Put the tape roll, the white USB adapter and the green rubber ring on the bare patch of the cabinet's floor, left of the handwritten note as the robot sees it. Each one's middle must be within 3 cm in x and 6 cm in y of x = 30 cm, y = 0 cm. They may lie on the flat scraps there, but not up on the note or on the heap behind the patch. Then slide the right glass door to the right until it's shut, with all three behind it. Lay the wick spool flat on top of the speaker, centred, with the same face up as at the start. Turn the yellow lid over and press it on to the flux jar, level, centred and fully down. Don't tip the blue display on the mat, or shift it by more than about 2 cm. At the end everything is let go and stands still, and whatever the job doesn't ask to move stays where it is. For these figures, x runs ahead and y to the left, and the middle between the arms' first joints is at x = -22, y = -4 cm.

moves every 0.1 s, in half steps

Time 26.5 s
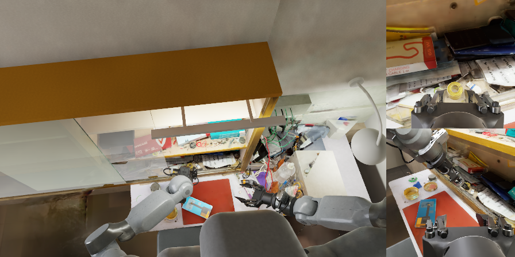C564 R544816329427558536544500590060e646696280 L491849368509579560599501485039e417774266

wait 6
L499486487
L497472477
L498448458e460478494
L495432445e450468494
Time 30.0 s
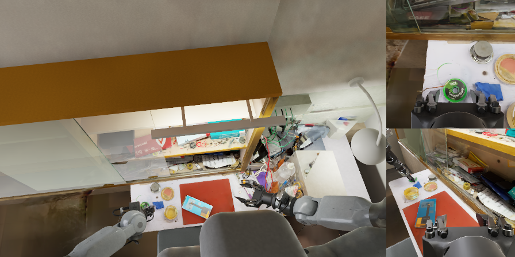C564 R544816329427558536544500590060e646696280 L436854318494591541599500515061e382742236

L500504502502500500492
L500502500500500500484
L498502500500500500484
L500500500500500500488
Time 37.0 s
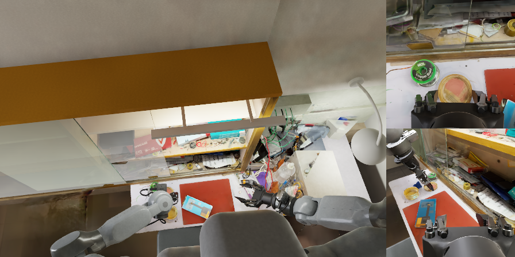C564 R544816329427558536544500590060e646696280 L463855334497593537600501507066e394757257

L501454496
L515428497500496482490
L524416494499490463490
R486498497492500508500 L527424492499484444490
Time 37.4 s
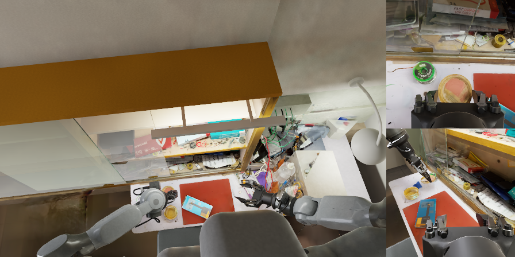C564 R543816329426557536545502589060e645696281 L467841332514592536597481512066e388750253

R472494495486500515500 L538440487498480432490
R452492493478500523507 L531450483495478429490
R435490486470498532507 L533450483495478429490
R430492483467496535509 L526456486494476431490
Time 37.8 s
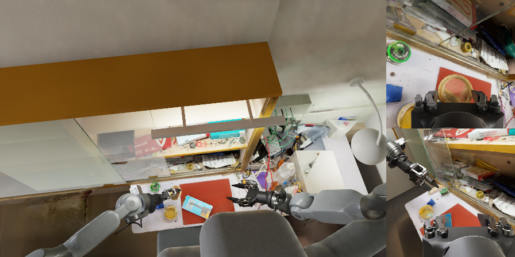C564 R533812328415546526542528586067e641699289 L477828329556574539570433527066e380738241

R430494483466496537506e475552545 L529458484495478429490
R428496482466498537509e475564537 L527460482494478431490
R428496484464500537506 L525464481492478430490e511524464
R425494480464498537509 L529462480493478428490e521544464
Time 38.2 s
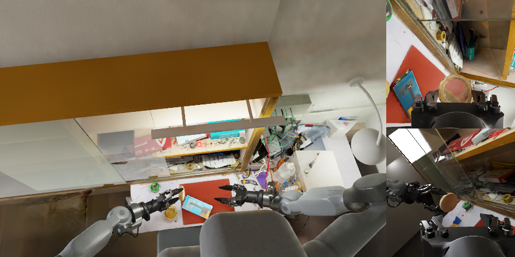C564 R519809325405526517529559575076e635711297 L485816326580536548520409536066e380738234

R425492480466496537506 L529462482493476428490
R427494480467496535508e464584520 L527466484493480436490
R429496481467498535506e464588514 L527472484493484443490
R446496487474500529506 L519482490496488458490
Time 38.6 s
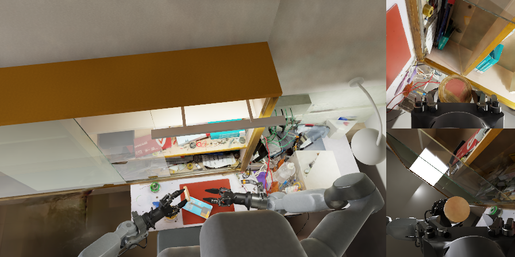C564 R505806323401504512510580559085e628725302 L492807323581500558472412539066e386749230

R458502486483498519500 L512492493496492472490
R477500494492500508500 L502496499497494487490
R491500496
hold
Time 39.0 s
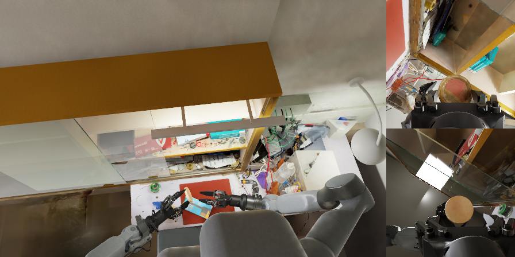C564 R501807321401499512505584555088e625730304 L492806323579494561463416539066e389753228

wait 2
R481498504500500500496
R462496505
R448492504500498502492
R446492503500498502494
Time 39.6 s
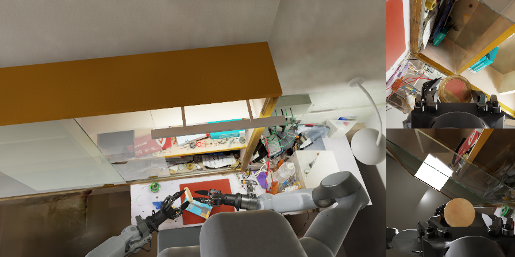C564 R494806323401499512506584554082e622732306 L492806323579494561463416540066e389753228

R456496502500498500495
R469498501
R484496500500500500477e499510498
R494496501500500500478e504508493
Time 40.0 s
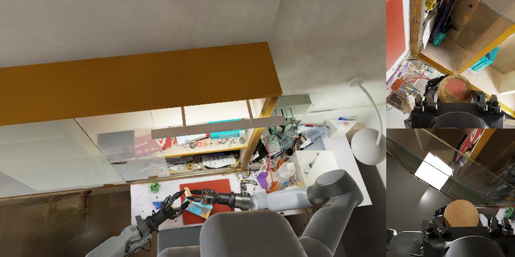C564 R489806323401499511506584555069e619733307 L493806323579494561463416540066e389753228

R500500500500500502485
R500500500500500502491
R500500500500500500491
R500500500500500500491
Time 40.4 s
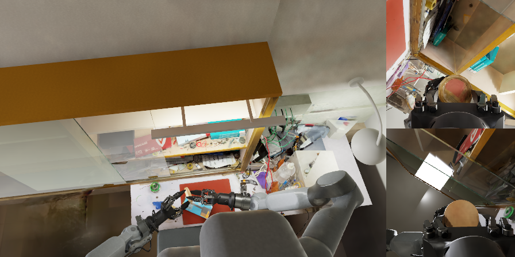C564 R489806323401499511505584554066e620734307 L493806323579494561463416540066e389753228

hold
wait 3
L500500500500500500520
L500500500500500500520
L500502500500502500515
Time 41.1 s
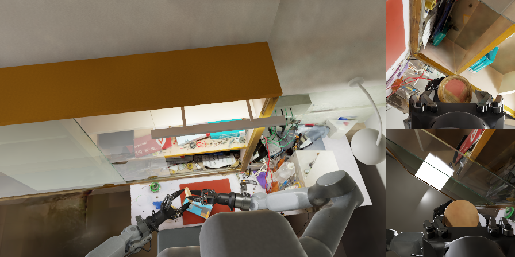C564 R489806323401499511505584554066e620734307 L492806323579494561463416540082e389753228

hold
hold
hold
hold
L485500484
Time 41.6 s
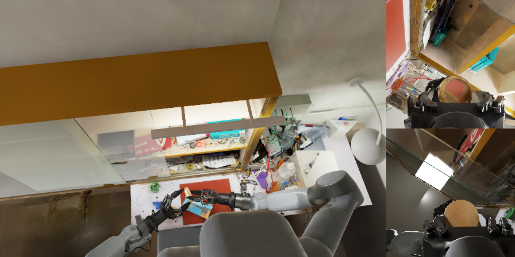C564 R489806323401499511505584554066e620734307 L492806322579493560463416539084e388752228

L468502472
L445506474512500517493
L432504483525500533493
L436494509536502546484
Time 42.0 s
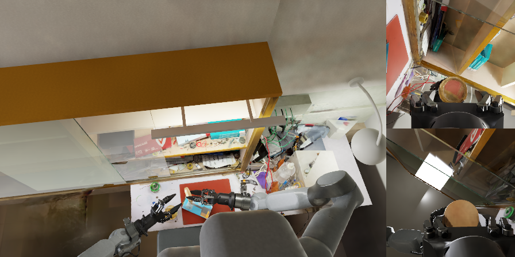C564 R489806323401499511505584554066e620733307 L481807318580499559479406528077e383744227

L451492525543504554488
R497510495504498491490 L455484534546504556484
R494520492509498480490e508482502 L455486534546504556487
R489530487517496465490e508462510 L457484535546504555484
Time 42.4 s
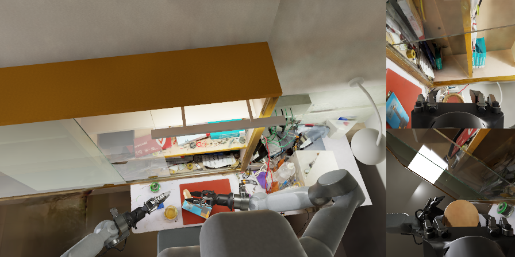C564 R488811321401510510514580559066e620731308 L471806325579514559521402494057e378732229

R487540486521494456490 L458486535544504556486
R482542481523492450490 L457486535544504556484
R477546478526490445490 L458482535546504555485
R474542473526490445490 L459486533546504556484
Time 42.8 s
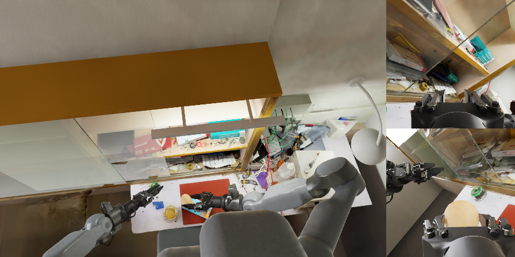C564 R486823319413547512541557571066e614721316 L461804332572526564559428463036e375722230

R472542471526488445490 L459486533546504556485
R471546466526486445490 L457484533546504555484
R467546467526486445490 L457486533544504554484
R465542465525488448490 L464488530540504549486
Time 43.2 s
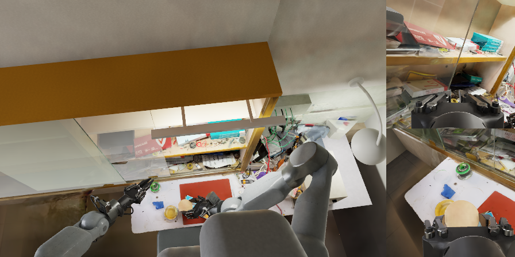C564 R484835316440578520555521581066e593716327 L451802339562531572579474444014e373714231

R461536466523488454490 L469486527535502543490
R468526470514490466490 L477490519525502531492
R471518476509492480490e442538500 L487494511516502520494
R486508490506496491490e484532496 L492498506508500510500
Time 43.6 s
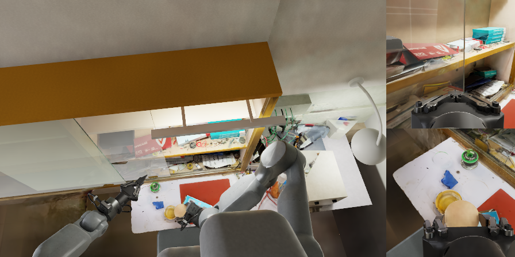C564 R480841311458587526552500585066e574720331 L447801343556532577581500441000e373713231

R492502492
hold
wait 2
R479502503
R462508503
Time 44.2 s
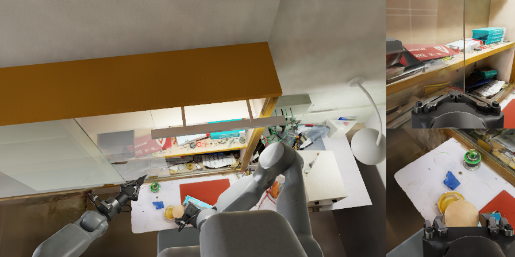C564 R477841311458587526553500585066e572723330 L447801343556531577581501441000e373712231

R448512504e484544490
R444514503e487556485
R459518500
R477522501
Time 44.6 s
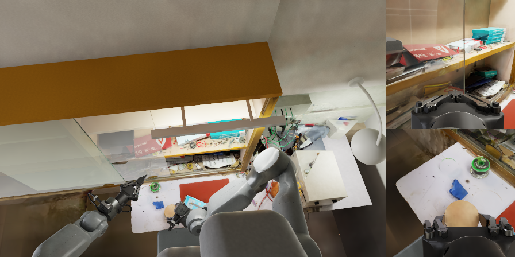C564 R468844312457587526553500585066e569731328 L447801343556531577581501441000e373712231

R492520498e514538485
R498516500e525542483
R505516497
R504516501
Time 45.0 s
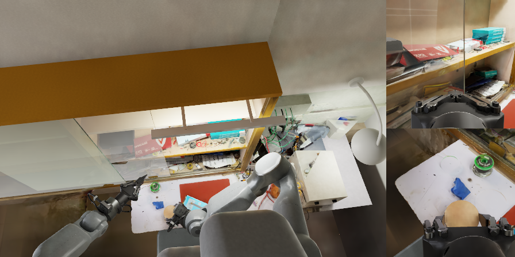C564 R467847312457587526552500585066e571737326 L447801343556531577581501441000e373712231

R504514499
R509514498e525530483
R507510498e524528485
R507506498
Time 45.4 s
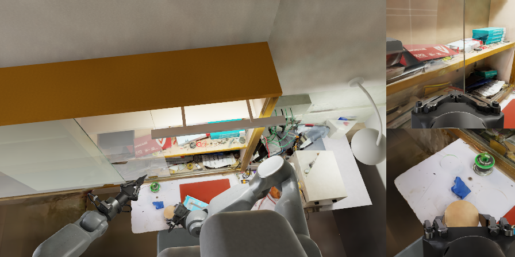C564 R467849312457586526552500585066e574741324 L447801343556531577581501441000e373712231

R506506499
R506506499
R506504499
R506504499
R506506499
R506504499
R504504499
R504504499
R504504499498500500515
R504504499498500500515
